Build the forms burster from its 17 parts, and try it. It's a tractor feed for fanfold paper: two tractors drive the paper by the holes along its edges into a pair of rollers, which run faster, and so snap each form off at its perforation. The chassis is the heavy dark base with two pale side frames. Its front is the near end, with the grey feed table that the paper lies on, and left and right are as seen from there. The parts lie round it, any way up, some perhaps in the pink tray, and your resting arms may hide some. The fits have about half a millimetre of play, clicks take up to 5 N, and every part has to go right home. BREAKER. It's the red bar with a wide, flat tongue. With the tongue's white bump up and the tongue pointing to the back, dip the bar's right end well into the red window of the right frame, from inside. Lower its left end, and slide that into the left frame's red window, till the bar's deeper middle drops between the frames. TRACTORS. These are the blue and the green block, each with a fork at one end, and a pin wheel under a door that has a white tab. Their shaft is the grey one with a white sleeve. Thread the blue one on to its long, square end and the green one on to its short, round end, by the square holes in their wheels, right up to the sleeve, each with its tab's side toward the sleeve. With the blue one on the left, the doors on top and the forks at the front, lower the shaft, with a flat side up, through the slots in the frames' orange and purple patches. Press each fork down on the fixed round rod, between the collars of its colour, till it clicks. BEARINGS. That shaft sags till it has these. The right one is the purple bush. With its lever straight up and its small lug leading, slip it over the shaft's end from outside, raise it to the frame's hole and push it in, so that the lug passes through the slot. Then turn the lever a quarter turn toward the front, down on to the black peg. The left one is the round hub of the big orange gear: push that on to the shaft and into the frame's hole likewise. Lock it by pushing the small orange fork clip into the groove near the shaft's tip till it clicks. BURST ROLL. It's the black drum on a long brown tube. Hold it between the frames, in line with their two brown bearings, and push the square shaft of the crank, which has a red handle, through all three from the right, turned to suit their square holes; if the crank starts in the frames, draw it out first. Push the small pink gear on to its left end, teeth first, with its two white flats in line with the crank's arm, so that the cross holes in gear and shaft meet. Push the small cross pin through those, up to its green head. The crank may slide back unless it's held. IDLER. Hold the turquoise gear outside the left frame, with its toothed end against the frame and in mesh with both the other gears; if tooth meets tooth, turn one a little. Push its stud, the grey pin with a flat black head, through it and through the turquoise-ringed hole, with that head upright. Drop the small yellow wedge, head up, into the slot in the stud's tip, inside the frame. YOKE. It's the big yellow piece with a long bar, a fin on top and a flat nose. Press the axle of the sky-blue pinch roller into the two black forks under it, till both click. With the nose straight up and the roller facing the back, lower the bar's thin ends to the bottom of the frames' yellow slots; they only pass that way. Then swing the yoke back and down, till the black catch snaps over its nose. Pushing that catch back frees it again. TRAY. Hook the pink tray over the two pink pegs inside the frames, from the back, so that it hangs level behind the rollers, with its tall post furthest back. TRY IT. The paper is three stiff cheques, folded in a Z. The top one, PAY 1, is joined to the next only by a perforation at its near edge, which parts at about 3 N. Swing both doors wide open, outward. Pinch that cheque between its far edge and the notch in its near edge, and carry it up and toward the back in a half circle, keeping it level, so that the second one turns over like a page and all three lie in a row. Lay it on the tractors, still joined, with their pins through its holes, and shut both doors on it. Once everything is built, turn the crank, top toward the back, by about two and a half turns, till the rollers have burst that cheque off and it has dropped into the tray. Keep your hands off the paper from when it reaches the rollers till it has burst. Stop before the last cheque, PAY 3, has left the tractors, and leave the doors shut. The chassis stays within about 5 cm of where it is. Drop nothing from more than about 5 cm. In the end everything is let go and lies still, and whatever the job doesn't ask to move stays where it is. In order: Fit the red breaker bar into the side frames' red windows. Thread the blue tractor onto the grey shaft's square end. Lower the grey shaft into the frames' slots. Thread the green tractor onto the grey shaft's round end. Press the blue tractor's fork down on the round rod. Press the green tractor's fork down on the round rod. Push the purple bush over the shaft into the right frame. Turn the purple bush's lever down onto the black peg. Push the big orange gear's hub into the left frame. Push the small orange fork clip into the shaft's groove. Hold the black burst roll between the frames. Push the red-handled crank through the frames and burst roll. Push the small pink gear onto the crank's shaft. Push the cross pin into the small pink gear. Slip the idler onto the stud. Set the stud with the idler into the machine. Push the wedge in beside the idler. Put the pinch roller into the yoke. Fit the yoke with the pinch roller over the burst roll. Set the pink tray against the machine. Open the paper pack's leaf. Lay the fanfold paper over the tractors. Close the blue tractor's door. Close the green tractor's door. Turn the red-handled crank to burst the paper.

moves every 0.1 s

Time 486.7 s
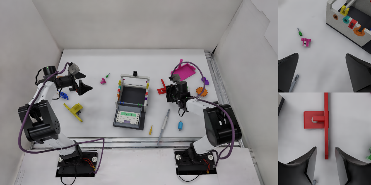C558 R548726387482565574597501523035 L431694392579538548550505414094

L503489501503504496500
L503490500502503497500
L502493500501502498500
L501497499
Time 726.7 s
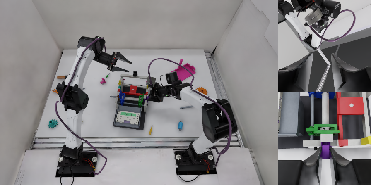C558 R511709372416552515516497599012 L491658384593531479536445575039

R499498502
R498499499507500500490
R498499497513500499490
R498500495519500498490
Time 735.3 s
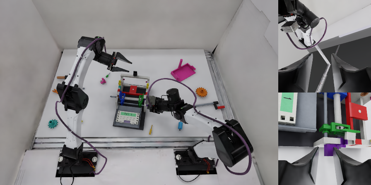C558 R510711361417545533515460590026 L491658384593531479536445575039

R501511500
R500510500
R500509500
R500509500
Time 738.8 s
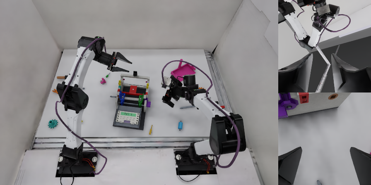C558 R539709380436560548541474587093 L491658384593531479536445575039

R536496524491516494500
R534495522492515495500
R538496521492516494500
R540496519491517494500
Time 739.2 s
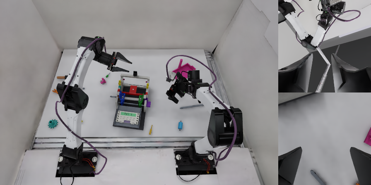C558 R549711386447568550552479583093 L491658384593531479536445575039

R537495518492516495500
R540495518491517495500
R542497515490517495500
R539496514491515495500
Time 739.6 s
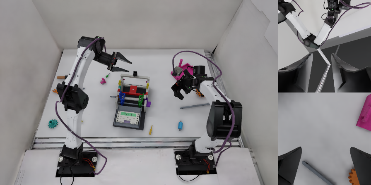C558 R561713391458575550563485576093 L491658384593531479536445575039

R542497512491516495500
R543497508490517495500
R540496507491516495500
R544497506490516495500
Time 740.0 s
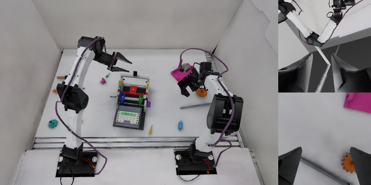C558 R572714393467581548572489568093 L491658384593531479536445575039

R545498504489516495500
R542498503490515495500
R544499500489516495500
R541498497490515496500
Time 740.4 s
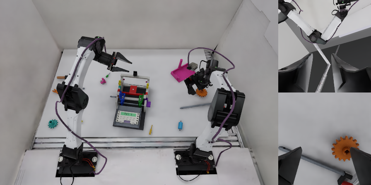C558 R584717394477587543581492559093 L491658384593531479536445575039

R539497498490514496500
R531496498493512496500
R524498498494509497500
R518499498495508497500
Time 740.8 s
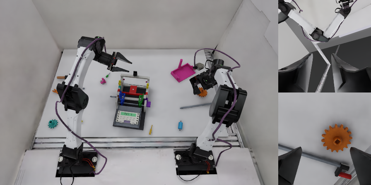C558 R594719393483591538587495550093 L491658384593531479536445575039

R518499501496507498500
R517498502497507497500
R515497503498506498500
R513496503498505497500
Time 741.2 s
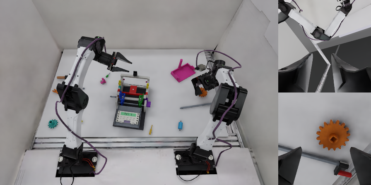C558 R598722392486593534589497546093 L491658384593531479536445575039

R513495504499505498500
R514495504499505498500
R513495503499505498500
R510493503499504498500
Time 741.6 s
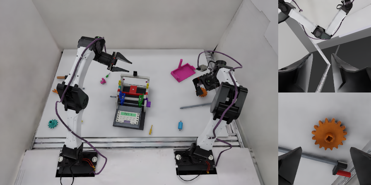C558 R601724392487594532590497543093 L491658384593531479536445575039

R507491503500503498500
R505490504500503498500
R505490504501503498500
R505490504501502498500
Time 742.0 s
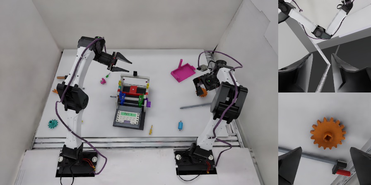C558 R601723392488594532591497542093 L491658384593531479536445575039

R504491503
R503494501
R502497500
hold
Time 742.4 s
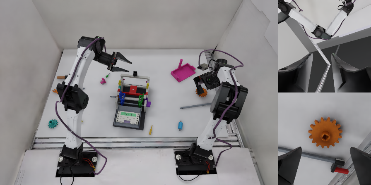C558 R602722393490594532591496541093 L491658384593531479536445575039

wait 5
R499504502
R498509504500501500500
R497514506
R497519507
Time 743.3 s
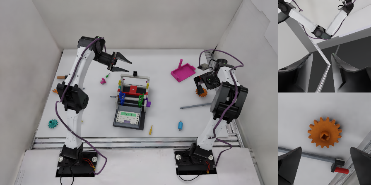C558 R602722393490594533591496540093 L491658384593531479536445575039

R496522508
R494523507
R494519504500500501500
R494519502
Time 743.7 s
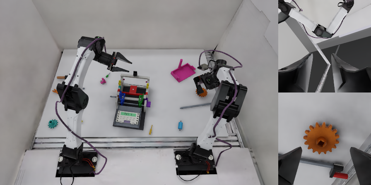C558 R603725395491594534592495539093 L491658384593531479536445575039

R493520501
R492521501
R492522501
R492522500
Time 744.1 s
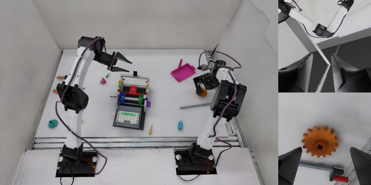C558 R603727396491594534592495538093 L491658384593531479536445575039

R492521501
R491518500
R491516499
R491514499
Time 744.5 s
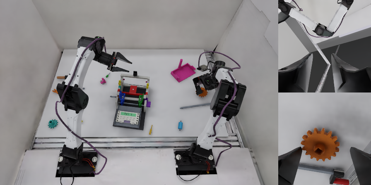C558 R603729396491594534593495538093 L491658384593531479536445575039

R492514498
R492513498
R492513498
R493511499
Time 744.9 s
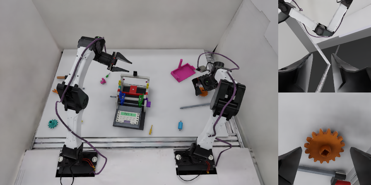C558 R602731396490594533592496538093 L491658384593531479536445575039

R495507500
R498502500
hold
hold
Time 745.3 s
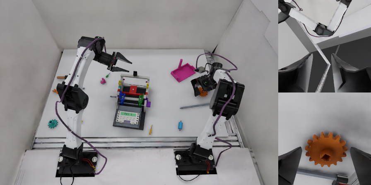C558 R601733396490594533592496539093 L491658384593531479536445575039

hold
hold
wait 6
R500499500500500500460
R500498500500500500460
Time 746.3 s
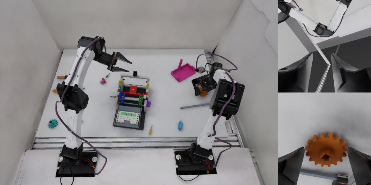C558 R601733396490594533592496539078 L491658384593531479536445575039

R500499500500500500460
R500499500500500500460
R500499500500500500460
R500499500500500500460
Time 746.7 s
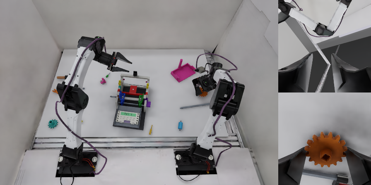C558 R601733396490594533592496539074 L491658384593531479536445575039

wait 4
R500490500 L494505502497497503500
R500481501 L489509506496495505500
R500466501 L481516511495491507517
R501451503 L475517513497488509517
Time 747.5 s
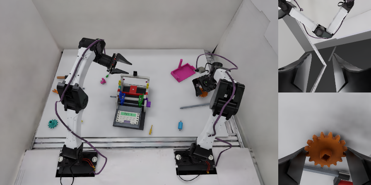C558 R601730395489595530592498539074 L490663384592533478536455582049

R502454505503500499490 L476512513501489508512
R490459512506500500490 L477505515508489507500
R477469516508501502490 L479504517513490506500
R469474522509501503490 L479508519513490507500
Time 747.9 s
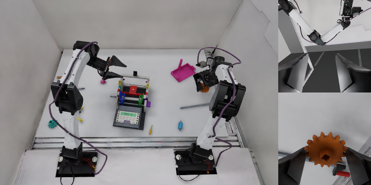C558 R598721397489594533592497539074 L483668383590538481531471591055

R463475528512501505490 L480510523516489507500
R462475532515502506490 L479512527518489507500
R462474537518503507490 L479514528518488507500
R471477532517502505490 L484508528521491505500
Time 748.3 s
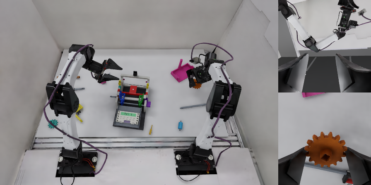C558 R587717403485590540592498538074 L477674384589544486525479595055

R469480529516502506490 L491508528521492505500
R466483527515501508490 L498508527522494504500
R459483528515501509490 L501511526521494504500
R466483525514500508490 L501506526522495503500
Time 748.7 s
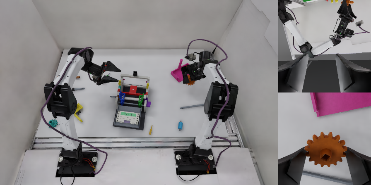C558 R577715408481586548593500537074 L475679385587548490521482596055

R463480524515500508490 L501500527523496502500
R463477524515500509490 L501494526524497501500
R457476524516500510490 L501491524523498500500
R466477522515500509490 L501491521523499500500
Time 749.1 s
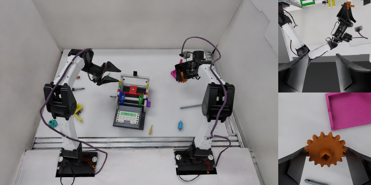C558 R567713412476581554593503537074 L475681386587549492519482597055

R462477520514499510490 L501491521523499500500
R461475519514499511490 L501491520522499500500
R456473519515499512490 L502493520519500499500
R465475517514499510490 L502496520516500499500
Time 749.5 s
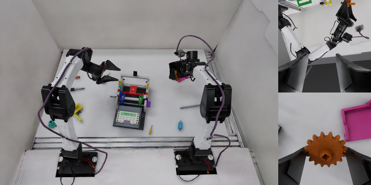C558 R556711414469575558592508538074 L475678387586551497518475595055

R461472515514498511490 L502500519513500499500
R460470514514498513490 L502500517512500499500
R454468512515497514490 L502500515510500499500
R463471511514498512490 L502500512508500499500
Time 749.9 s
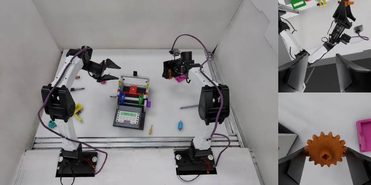C558 R543707415461567562590515540074 L475678390586550501518467593055

R460469509514497512490 L501501509505500499500
R459467508514497513490 L501501506503500499500
R454465506514496515490 L500502503
R462467507513496513490 L500503501
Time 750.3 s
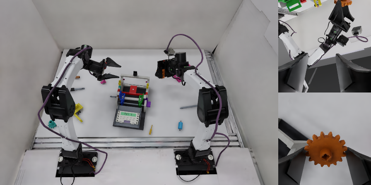C558 R532704415453560564587522544074 L475677392587550503518463591055

R461465504512495514490 L500503500
R461464502512496514490 L500503499
R456463498512495515490 L500503499
R465466500512496513490 L500503499
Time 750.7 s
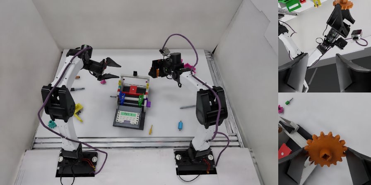C558 R521700413445553565583529548074 L475678392587550503518462591055

R462464497512495514490 L500502499
R463462495512495515490
R459460492511494516490
R467462495511495514490
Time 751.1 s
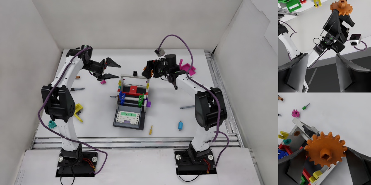C558 R510696410437545563577536552074 L475678392587550503518463591055

R465461492511494515490
R466461489511493515490
R462461485510493516490
R460458482510492517490
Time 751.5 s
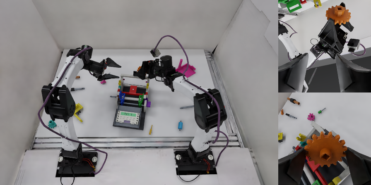C558 R500691405429537560570543557074 L475678392587550503518463591055

R461457480510492517490
R470460485510493515490
R477462488510494514490
R481465490509495512490
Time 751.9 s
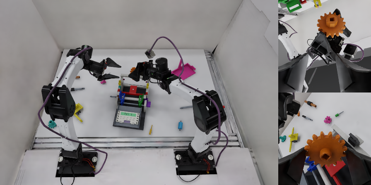C558 R491686399422528556561549562074 L475678392587550503518463591055

R483468490509496511490
R486470492508497509490
R488471493509497509490
R491473495508497508490
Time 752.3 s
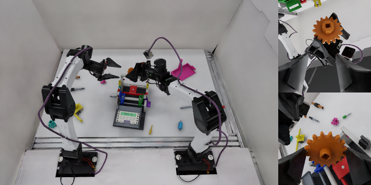C558 R488684397419524554557552563074 L475678392587550503518463591055

R491474495508497508490
R491474495508497508490
R490475494508497508490
R491475493509497508490
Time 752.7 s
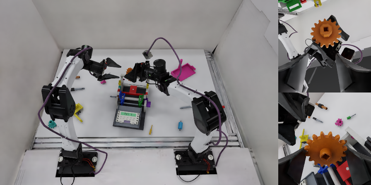C558 R486683395418522552555554564074 L475678392587549503518463591055

R493475495509498507490
R495476497509499506490
R496476499509499505490
R497477501508499505490
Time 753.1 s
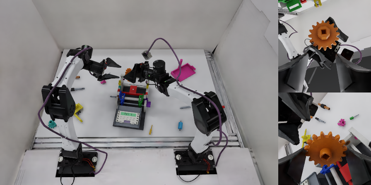C558 R485682394417520551553554565074 L475678392587550503518463591055

R497479501508500505490
R497479501508500505490
R498480501508500504490
R498484501506500504490
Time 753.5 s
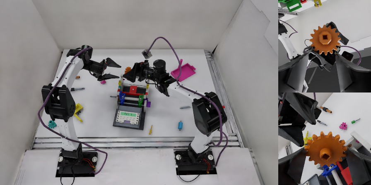C558 R484678394416515552551553568074 L475678392587550503518463591055

R500490501504500502490
R500498502
R500502501
R500504501
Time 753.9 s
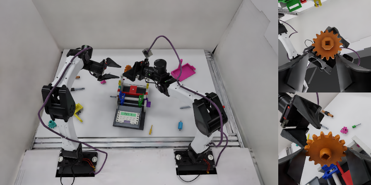C558 R484676394415512552550552569074 L475678392587550503518463591055

R500504501
R500504500
R500504500
R500504500
R500504500
R500504500
R500503500
R500503501
R500503500
R500503500
R500503500
R500503500
R500503501
R500503501
R500502500
hold
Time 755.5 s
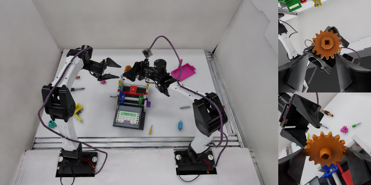C558 R484676394416513552550552569074 L475678392587549503518463591055

hold
L504501503
L507502506499501500500
L511502509
L514502511500503500500
L516499507
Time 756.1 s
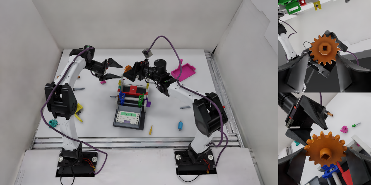C558 R484676394416513552550552569074 L478681394587550500519466592055

L516498504502502500500
L511496501
L510498502503500500500
L509499504504500500500
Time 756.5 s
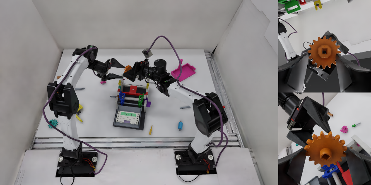C558 R484676394416513552550552569074 L480681394587550499520468593055

L510501504504500500500
L511502503504500500500
L511503502504500500500
L511503502504500501500
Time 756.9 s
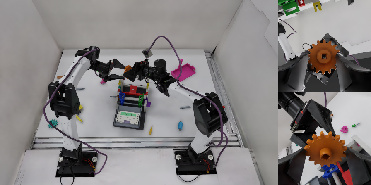C558 R484676394416513552550552569074 L482683394587549499519468593055

L508499503504500501500
L505496503505500501500
L503496503505500501500
L502496503505500501500
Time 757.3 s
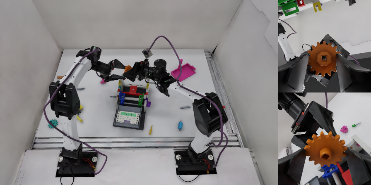C558 R484676394416513552550552569074 L484684394587549498520469593055

L502496503505500501500
L502496503505500501500
L502497502504500501500
L502497502504500501500
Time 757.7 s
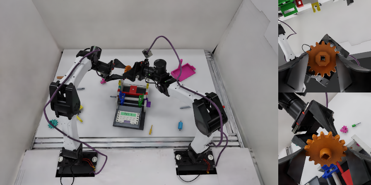C558 R484676394416513552550552569074 L484683394587549499520467592055

L501497501
L500497500
L499497500
L499496499
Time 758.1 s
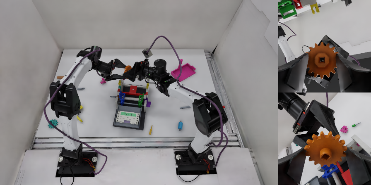C558 R484676394416513552550552569074 L485684395587550500520465592055

L499496498
L499496498
L499496498
L499497499
hold
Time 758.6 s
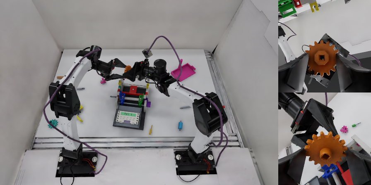C558 R484676394416513552550552569074 L484683395587550501520464591055

hold
hold
hold
L500501500499500500460
L500501500499500500460
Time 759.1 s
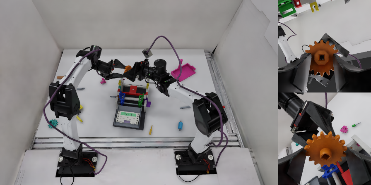C558 R484676394416513552550552569074 L484682395587550501520464591035

L500501500499500500460
L500501499499500500476
L500501499499500500476
L500501499499500500476
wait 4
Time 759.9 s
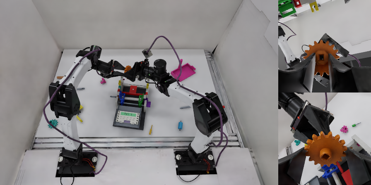C558 R484676394415513552550552569074 L484682395587550501520464591026

R500500501500500500514
R500500501500500500513
R500500501500500500512
hold
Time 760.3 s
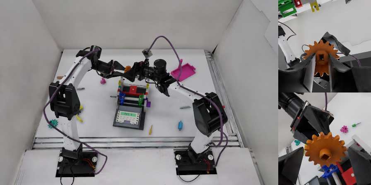C558 R484676394415513552550552569085 L484683394587550500520465592026

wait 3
R506498496
R513497493
R519497489
R523492485
